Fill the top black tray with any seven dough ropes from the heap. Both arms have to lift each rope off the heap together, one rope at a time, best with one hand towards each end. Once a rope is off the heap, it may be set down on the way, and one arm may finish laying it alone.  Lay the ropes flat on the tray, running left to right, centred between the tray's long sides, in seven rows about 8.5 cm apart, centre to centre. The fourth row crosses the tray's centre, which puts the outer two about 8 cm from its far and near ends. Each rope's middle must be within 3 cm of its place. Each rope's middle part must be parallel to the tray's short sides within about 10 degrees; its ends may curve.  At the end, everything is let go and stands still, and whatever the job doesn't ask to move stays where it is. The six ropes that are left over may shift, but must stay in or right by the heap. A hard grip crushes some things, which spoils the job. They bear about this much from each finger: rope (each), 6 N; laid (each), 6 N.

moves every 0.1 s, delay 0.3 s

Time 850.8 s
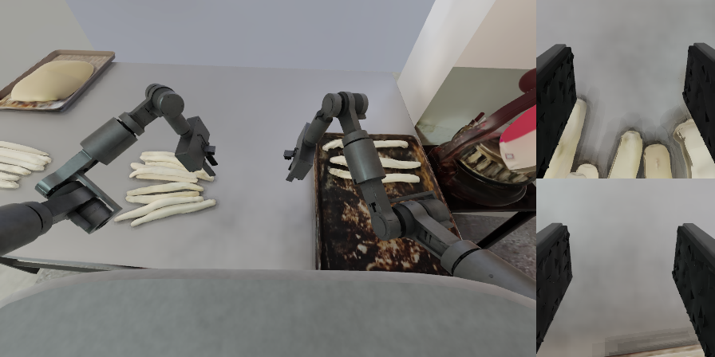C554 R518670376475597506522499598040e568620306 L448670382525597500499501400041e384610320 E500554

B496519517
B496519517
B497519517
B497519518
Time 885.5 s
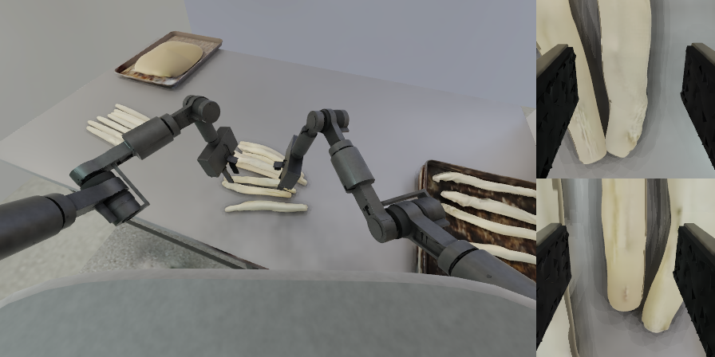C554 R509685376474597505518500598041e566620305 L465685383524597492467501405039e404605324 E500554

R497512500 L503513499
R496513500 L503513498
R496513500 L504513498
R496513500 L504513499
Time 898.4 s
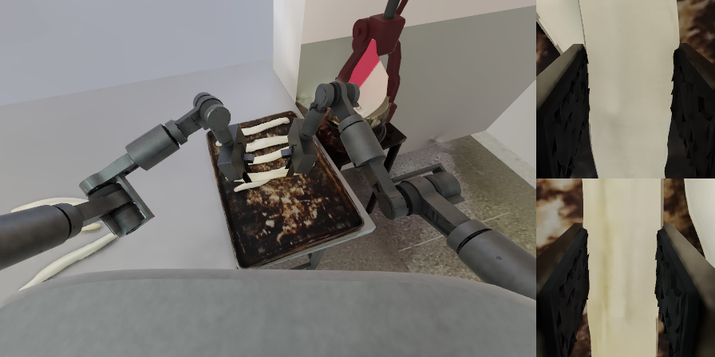C554 R517670378477597498489500599023e570611314 L481671373527596500496501400028e405611320 E500554

hold
hold
hold
hold
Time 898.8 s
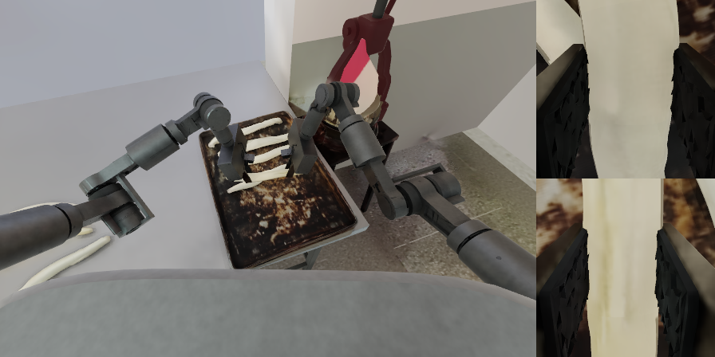C554 R517670378477597498489500599023e571611314 L481671373527596500496501400028e406611321 E500554

R503504500500499500500 L503505498500499499500
R506508500500498500500 L506509497500498499500
R506510500500497500500 L508510496500497500500
R506510500500496500500 L508509496500496500500
R506509500500496500500 L508510496500496499500
R506509501500496500500 L507510496500496499500
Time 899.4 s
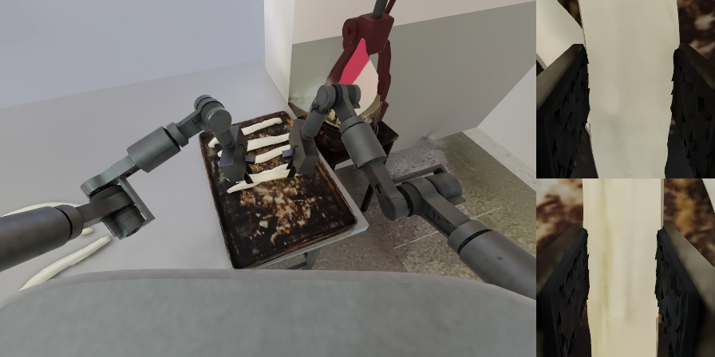C554 R518672379477597498487499599023e572611314 L483673373527596501499501400028e406613320 E500554

R506510501500496500500 L507510496500496500500
R506510501500496499500 L507510496500496500500
R505510501500496499500 L508510496500496499500
R505510501500496500500 L507510496501495499500
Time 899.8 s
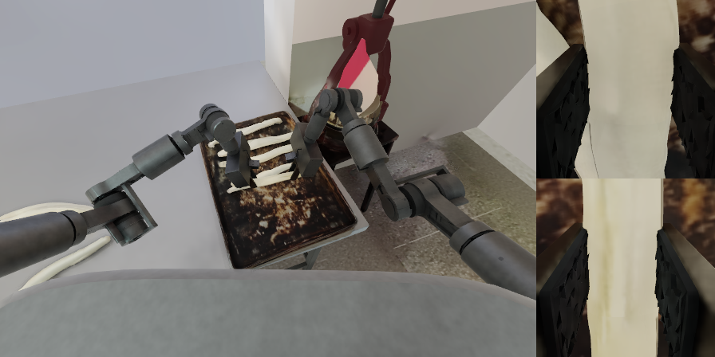C554 R521676379478597497481499598023e573612314 L486677371528596502505501400028e408616317 E500554

R504510501500496500500 L506511496501496500500
R503510501500496500500 L505511497500497500500
R503511501500496500500 L505511497500497500500
R503511501500497499500 L505512497500496499500
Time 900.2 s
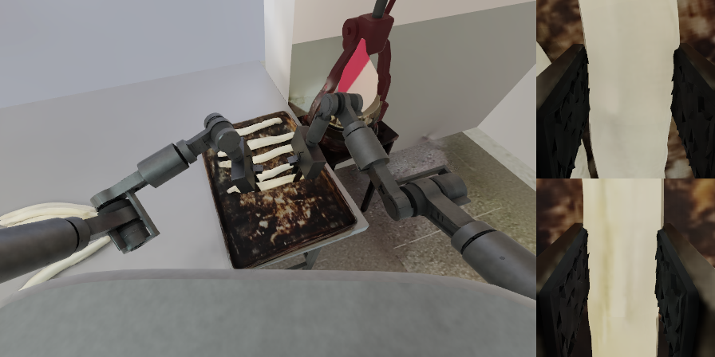C554 R523680379479598495475499597023e574612314 L489682369529596505511502401028e409620315 E500554

R503511501 L503512498
R502512500500499500500 L502512499
R501511500 L501511499
R501509500 L501509499
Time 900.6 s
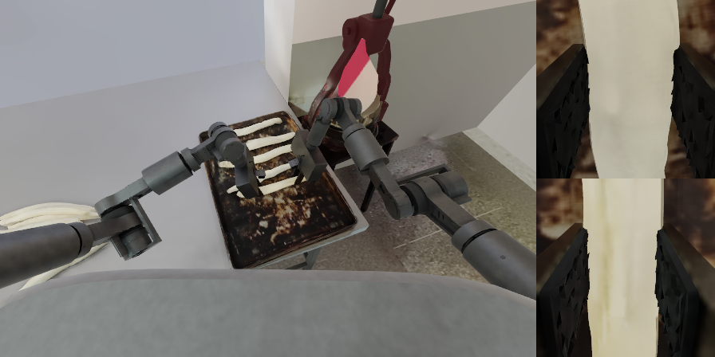C554 R525685380480598494471500596023e574612314 L491686368529595506516501401028e410623312 E500554

R501506500 L501506500
R500505500 L500505500e505504496
R500503500500499500510 L500503500500500500514e504503497
R500501500500500500510 L500501499500500500514
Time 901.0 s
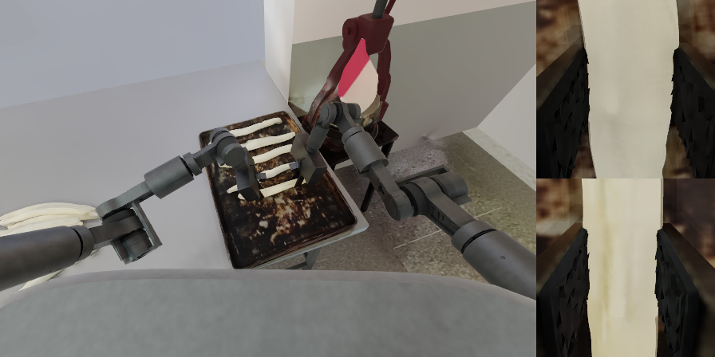C554 R525688380479598494470499595023e574612314 L491690368529595506516501401028e411624311 E500554

hold
hold
hold
hold
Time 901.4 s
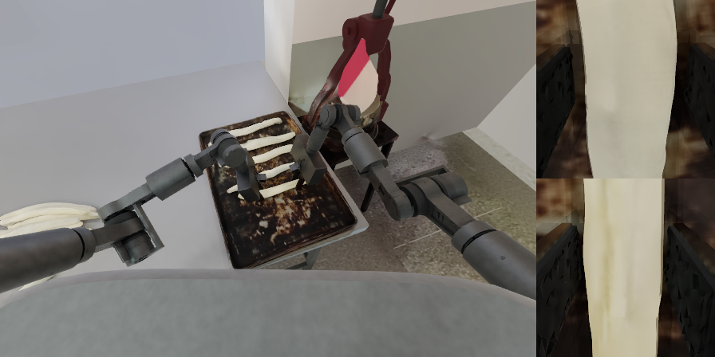C554 R525689380479598494470500595033e575612314 L491690368530595506516502401042e411625310 E500554

R501495500 L499495500
R502490501 L497489500
R502489501500500500505e497499499 L496487500
R502489500500500500505e497499499 L495487500
R503489499 L495487501
R503490499 L495487502
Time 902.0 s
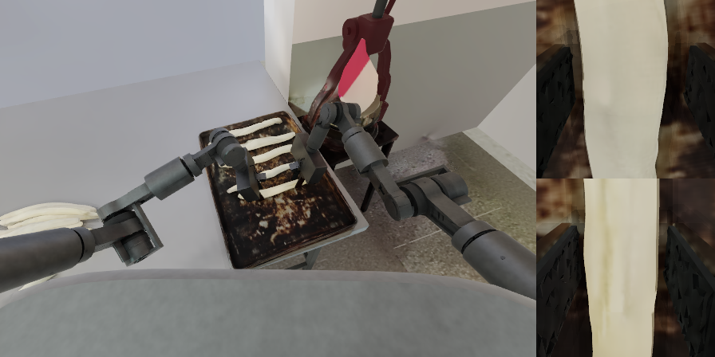C554 R526686381479598495470499596036e574612314 L491687368530595506516502401042e411624311 E500554

R503490497500502500500 L494488503500501501500
R503490496500504500500 L494488504500502501500
R503492495500509501500 L494488505500504501500
R503493494501515501500 L493489506501504501500
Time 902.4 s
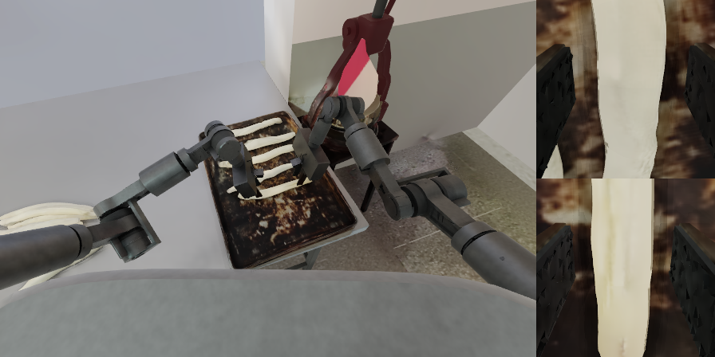C554 R526681380479598495471499596037e575614313 L488682368529596506515502401042e409623313 E500554

R504495492501517500500 L493491507501504500500
R504496492500517501500 L492493507500504500500
R504497492500517501500 L493494507500503501500
R503497492501517501500 L493495507501503501500
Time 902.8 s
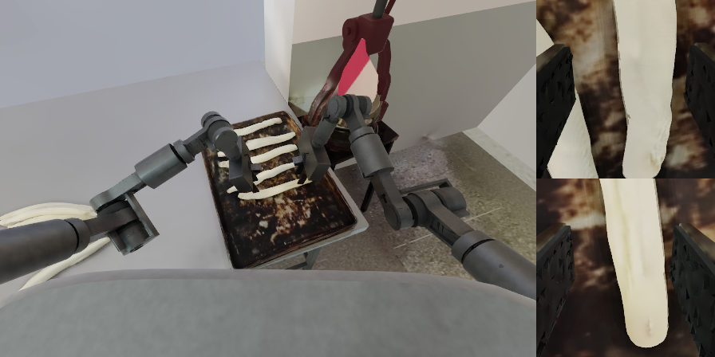C554 R527678377478597500491497600037e576620309 L486678370529596505509503400042e408619315 E500554

R503498492501517501500 L492497507501504501500
R503499492500518500500 L492498507500504501500
R503500492500518500500 L492499507500504500500
R503500491501517501500 L492499508500504500500
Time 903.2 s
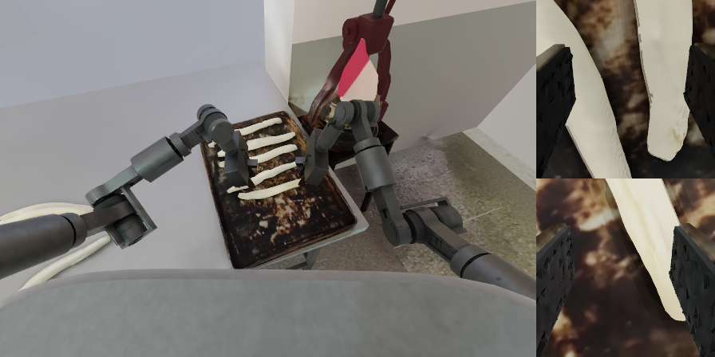C554 R529676375477597507517497598037e576627303 L483676373528596504504503400042e406616317 E500554

R504499491501516501500 L491499508500503501500
R503499492501514501500 L493498508501503501500
R502499495500510500500 L495499505
R502499495500508500500e505504497 L495498504500502500500
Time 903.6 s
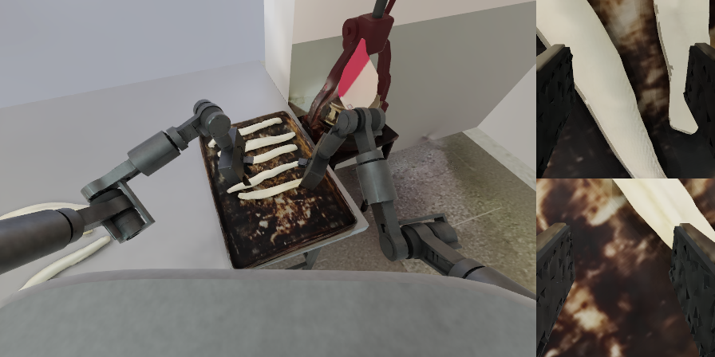C554 R531675371479597514543496590037e575632297 L479675376527596502498503400042e405614319 E500554

R502497495500507500500e508505498 L494498505
R503497496500506500500 L495497505500501500500
R502497496501506500500 L496497504500502500500
R502495495500503500500 L495494506
